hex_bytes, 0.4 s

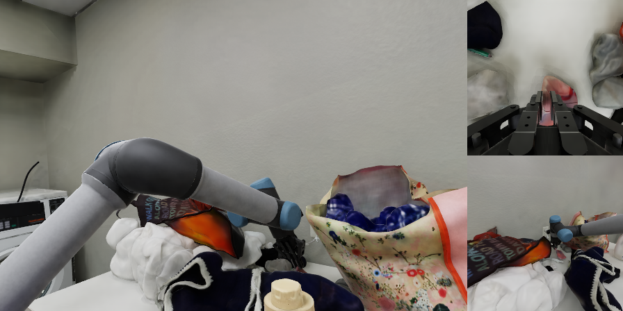R 191 377 949, 37 93 0, 62 -24 -75, 10. Camera 444, 0 1 100, 100 6 0

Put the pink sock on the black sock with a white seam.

94C78B27D96B8057E1FFF
